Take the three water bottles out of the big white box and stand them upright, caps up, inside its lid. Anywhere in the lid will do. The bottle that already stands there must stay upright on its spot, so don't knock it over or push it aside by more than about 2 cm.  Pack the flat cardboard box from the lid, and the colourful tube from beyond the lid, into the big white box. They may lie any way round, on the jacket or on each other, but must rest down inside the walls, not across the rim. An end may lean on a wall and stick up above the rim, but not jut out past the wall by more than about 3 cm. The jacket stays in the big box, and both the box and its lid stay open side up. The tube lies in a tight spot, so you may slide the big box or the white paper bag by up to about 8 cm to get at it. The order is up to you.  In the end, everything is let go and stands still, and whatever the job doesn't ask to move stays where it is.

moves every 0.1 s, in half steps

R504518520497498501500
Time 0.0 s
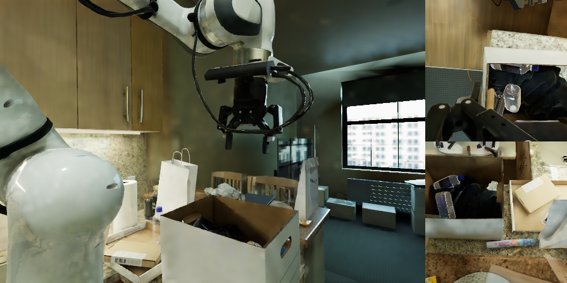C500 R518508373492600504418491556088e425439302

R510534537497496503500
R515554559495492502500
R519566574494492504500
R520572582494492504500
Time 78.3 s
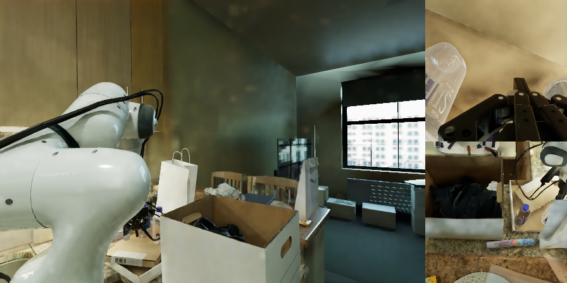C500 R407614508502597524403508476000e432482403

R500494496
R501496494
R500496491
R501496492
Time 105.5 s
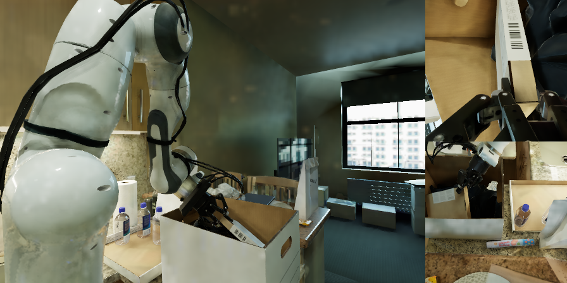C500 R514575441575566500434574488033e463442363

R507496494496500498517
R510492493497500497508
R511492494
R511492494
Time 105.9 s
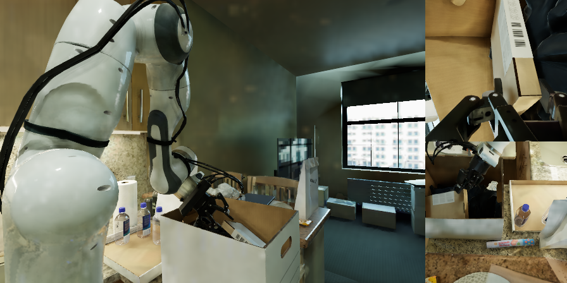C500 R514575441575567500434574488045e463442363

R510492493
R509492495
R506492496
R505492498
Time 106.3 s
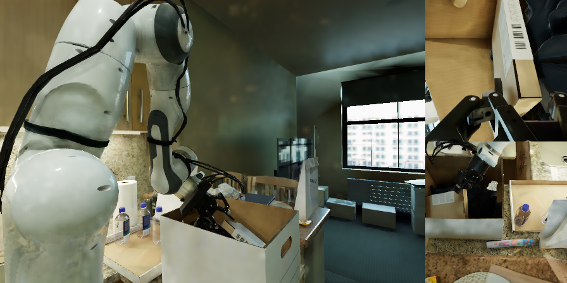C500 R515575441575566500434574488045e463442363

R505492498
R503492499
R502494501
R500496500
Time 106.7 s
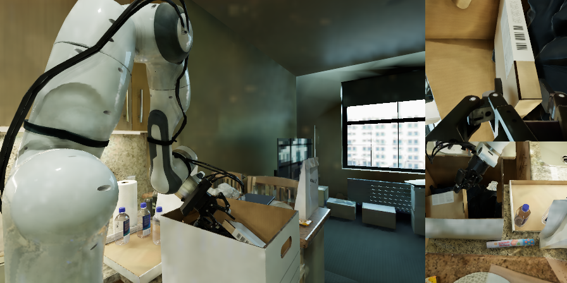C500 R515574440575566499435575487045e463442362

hold
hold
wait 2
R480484500
R463468499498498499500
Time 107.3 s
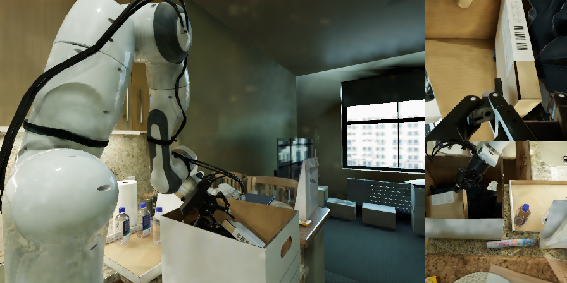C500 R515573441576565500436575486045e462441362

R446452498
R436442495
R429420512498500510500
R424402527495498520500
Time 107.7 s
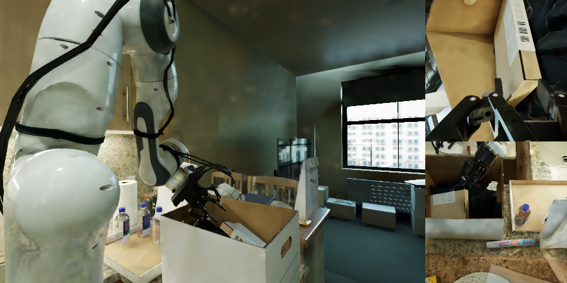C500 R506565442575566500435574484045e455438358

R445412554495500531500
R465430578498502539500
R483458580500504539500
R494482592500506544500
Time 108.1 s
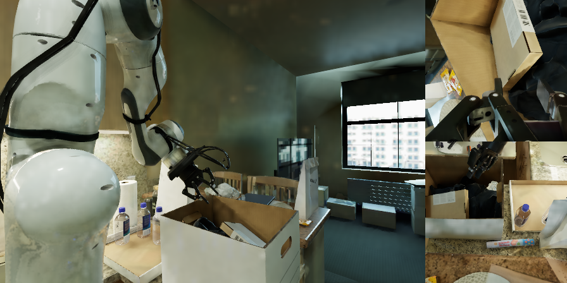C500 R500552450566575497426565483045e450436353

R499498600500506548500
R503506600501506547500
R506510608503504547507
R505512610502504549507
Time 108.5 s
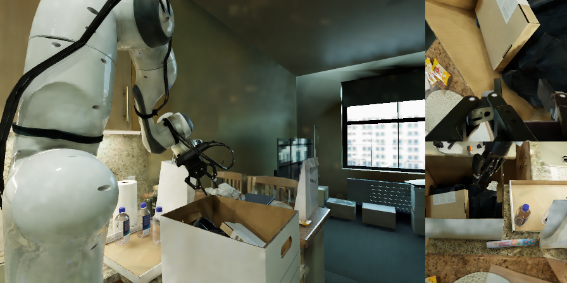C500 R499549462551586497415550484050e455438357

R505512605501504547505
R504508607503504547500
R503508611502504549500
R501508606503504547500
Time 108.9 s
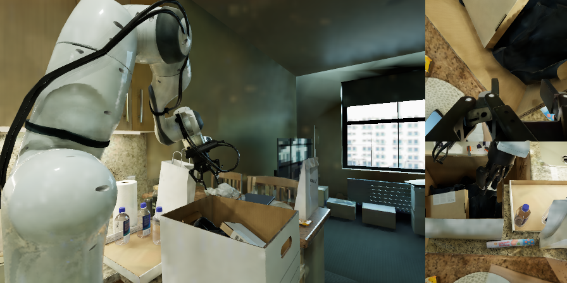C500 R500548473536593498408536484052e462442363

R501508610502504549500
R502510608502504549500
R501512604503504547500
R503532585502504540500
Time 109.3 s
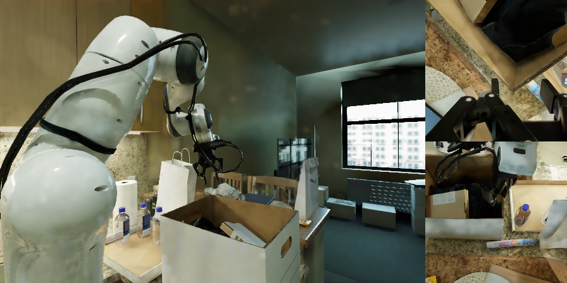C500 R499546487517599499403517484052e472450372

R503546565500504533500
R500556548501504527500
R498552539501504522500
R499544532500504520500
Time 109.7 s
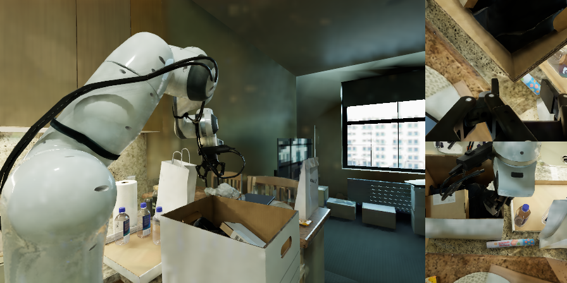C500 R500551492509600500402509484052e477456377

R498536528501504518500
R500532524500506515500
R499532522500506515500
R499532522501504513500
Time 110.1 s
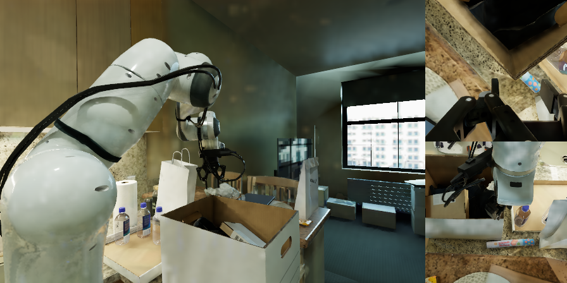C500 R500554495506600500401506484052e479459378

R500532520501504513500
R501526518499504513500
R502522516500504511500
R501518513500504511500
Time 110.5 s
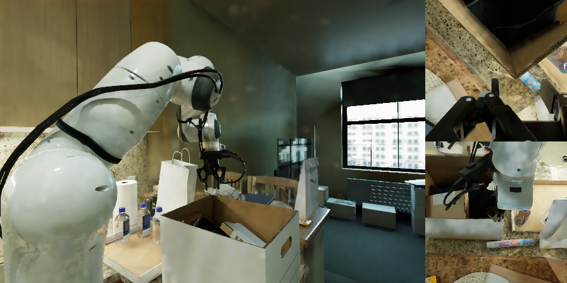C500 R499556496504600500401504484052e480461380

R500516511500504511500
R500516509500504509500
R500516509500504509500
R503516508499504508500
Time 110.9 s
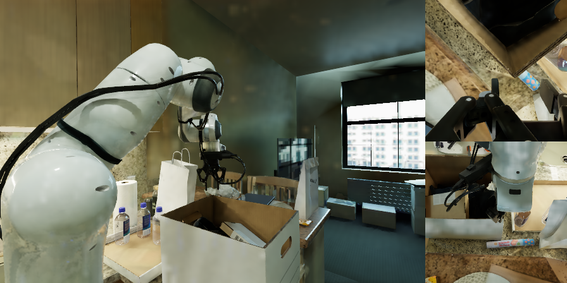C500 R499557496502600500401502485052e480462380

R504512506499502506500
R503506503
hold
hold
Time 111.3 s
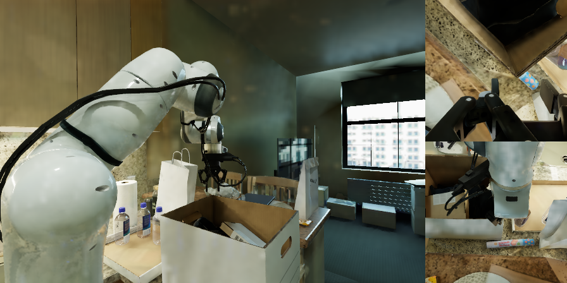C500 R499559497499600500401499486052e481464381

R499496497
R499496497
R500498496
R500498496
R502498496
R502498496
R502498496
R502498496
R502498496
R502498496
R502500496
R502500496
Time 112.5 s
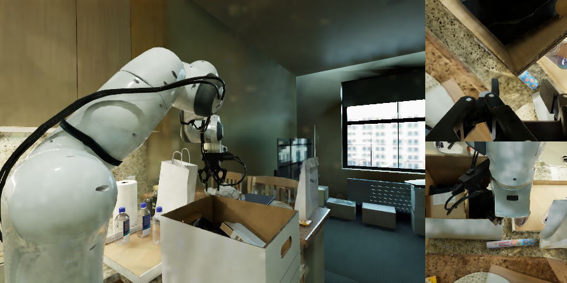C500 R499558497499600500401499486052e481464381

R500502496
R500502496
R501518498
R503534499
R502550501
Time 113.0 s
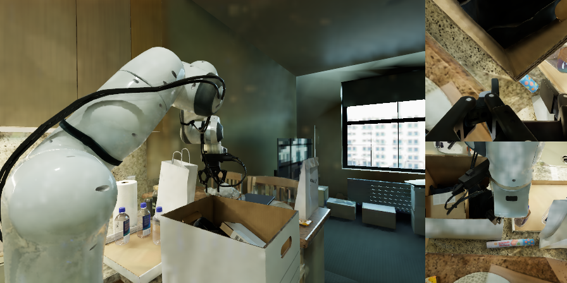C500 R499560496499600498401499486052e481464381

R501562507
R502564510
R503564508
R503550493
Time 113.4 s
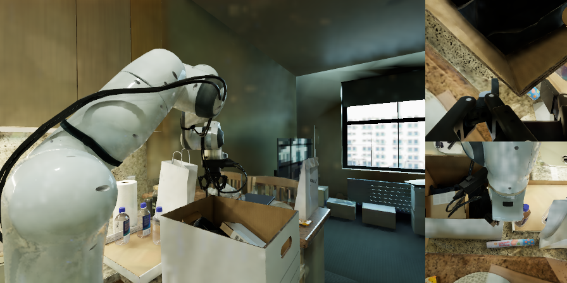C500 R500566494499600498401499485052e482465382

R505536480
R511522470
R521512459
R524506456
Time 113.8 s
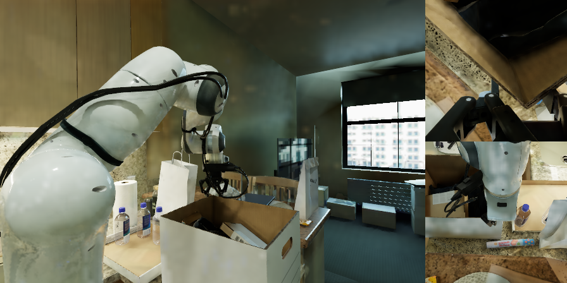C500 R501569491499600499401499486052e483464380

R526506452
R526506457
R517506468
R513504475
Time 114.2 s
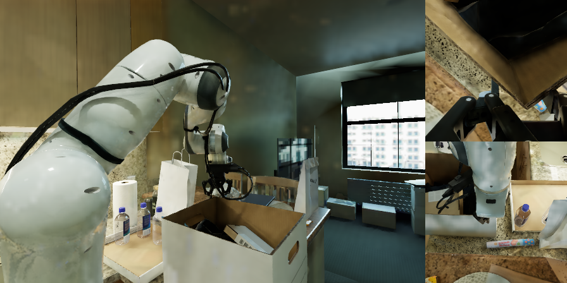C500 R505570486500600499401500487052e484461376

R509504480
R511504481
R512504479
R514504478
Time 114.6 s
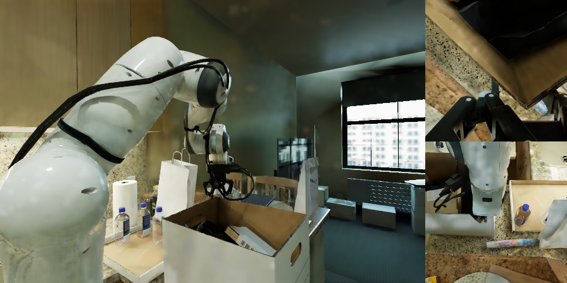C500 R506570484500600499401500487052e484460375

R514504480
R509504484
R505504489
R501504494
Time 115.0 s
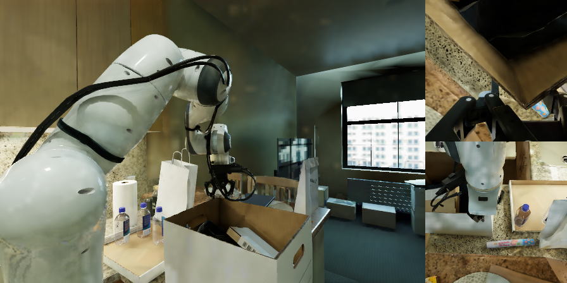C500 R507570483500600499401500487052e485459374

R500504496
R500504496
R500504496
R500502496
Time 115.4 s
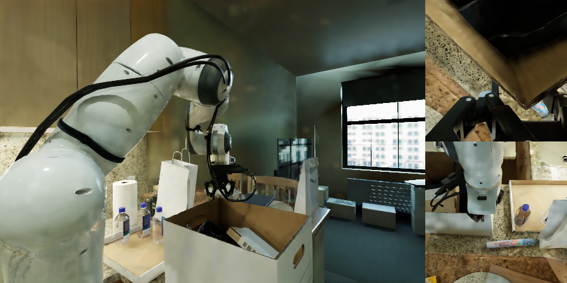C500 R507570482499600500401499486052e485459373

R502502496
R501502498
hold
hold
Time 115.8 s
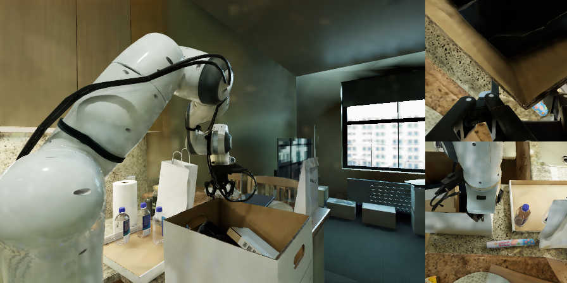C500 R507570482499600500401499486052e485459373

hold
hold
hold
R498500523500498500500
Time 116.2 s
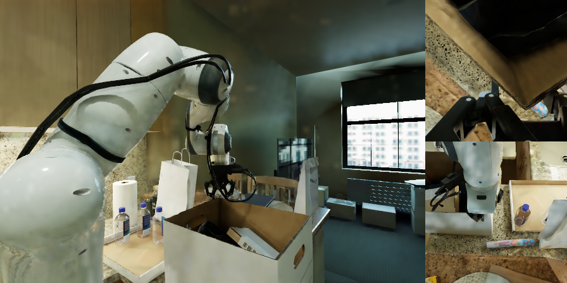C500 R507570482499600500401499486052e485459373

R496498549500494500500
R490504576500486500500
R480510603499480502500
R477514610501480503500
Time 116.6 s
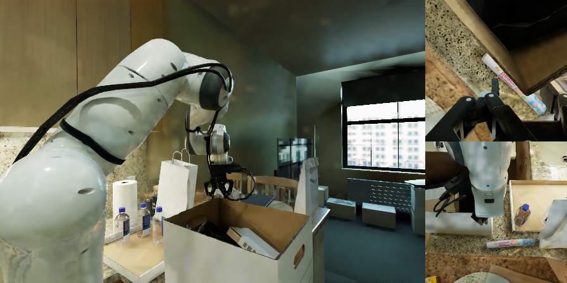C500 R506570488501600500402501478052e486462376

R472530601500472504500
R473544589501464503500
R474558578501456503500
R472564571501452503500
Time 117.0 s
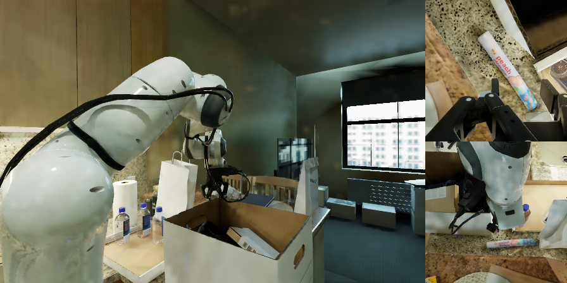C500 R502576497501600501409501460052e487471383

R469566569503452503500
R466566570503452503500
R460562574503452503500
R455556576504450502500
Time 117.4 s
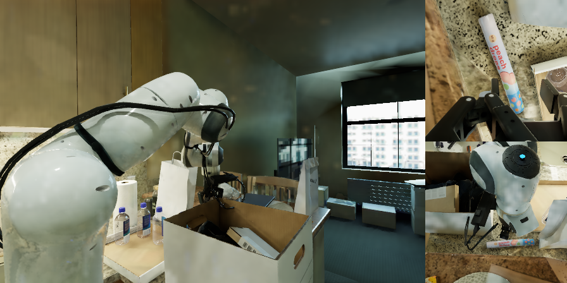C500 R497585502500600501422501437052e487479388

R449564574504454502500
R449570569503458499500
R458564558502468501500
R471564549502480501500
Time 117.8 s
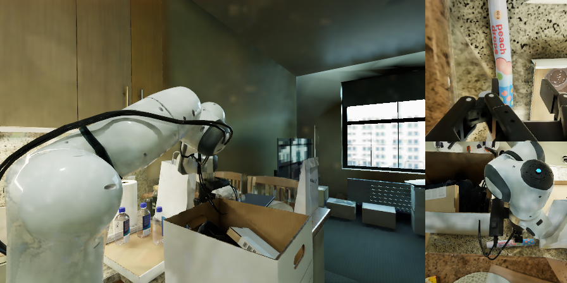C500 R490593508500600501438501422052e486487393

R486560542502490501500
R494556537
R498550534502498501500
R497544531
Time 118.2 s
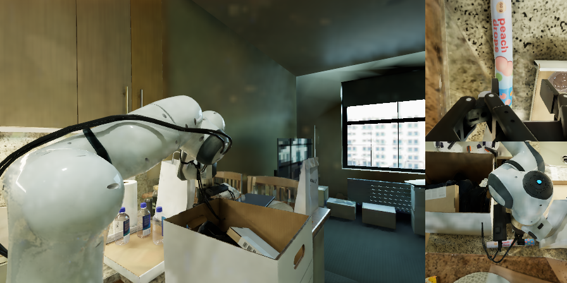C500 R489600509500600500441500419052e485492395

R497538531
R497534531504500500500
R495532531
R495532531
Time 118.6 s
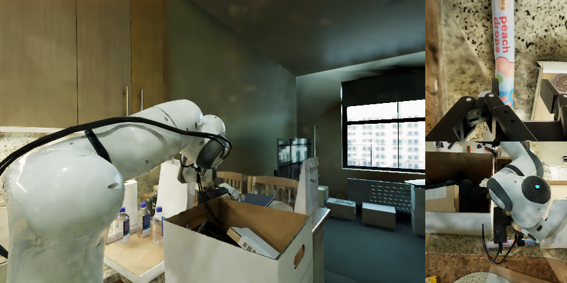C500 R488603509499600501442500419052e485495396

R496532529
R498528530
R498522528
R499518526
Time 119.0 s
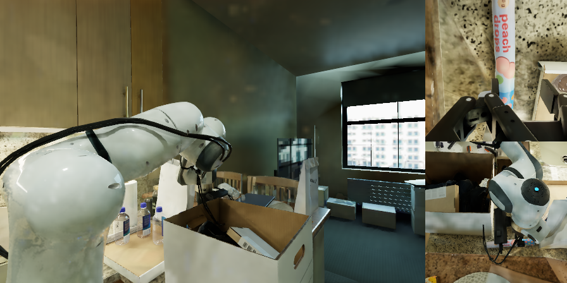C500 R488605509499600501442500418052e485496397

R501516527
R499514526
R499514526
R500514524
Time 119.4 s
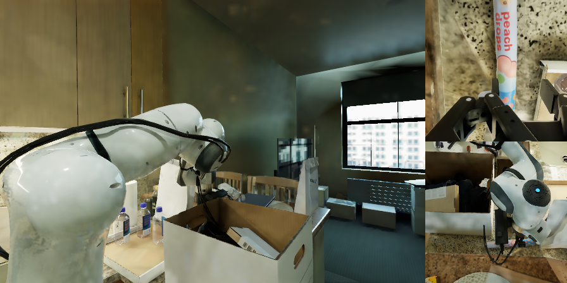C500 R487606511499600501442501418052e484497397

R504508520
R507500514
R507496508
R506494501
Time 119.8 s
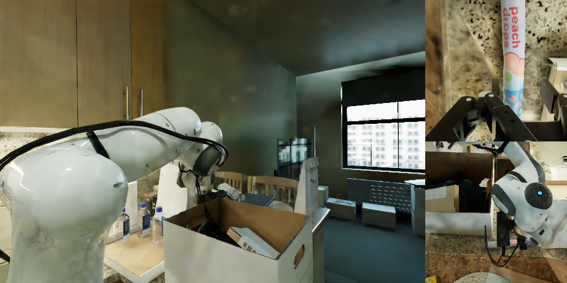C500 R488607513500600503442502419052e483500399

R502496496
R498498495
R496500494
R496500494
R496500494
R496500494
R496500494
R496500494
R496498494
R498498495
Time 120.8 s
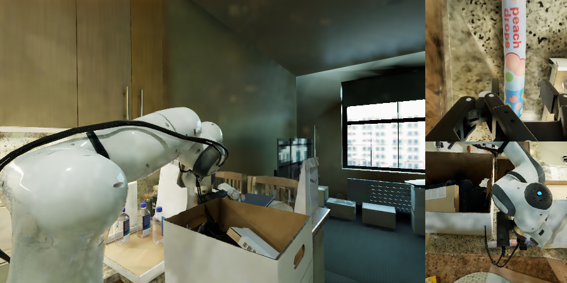C500 R488607513500600503442502419052e483500399

R500498496
R500496496
R500496496
R502496496
R501496498
R499496497
R498496499
R498496499
R498496499
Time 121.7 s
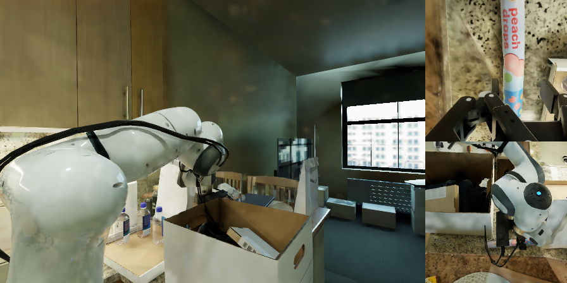C500 R488607513500600502441502419052e483499399

hold
hold
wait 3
R499526502
R497546503498504499500
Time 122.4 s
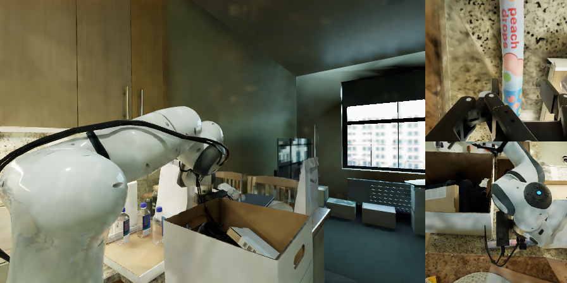C500 R487607512500600502442501419052e483500399

R498560505497506501500
R499568508500506500500
R504564515501506498500
R506556520502506496500
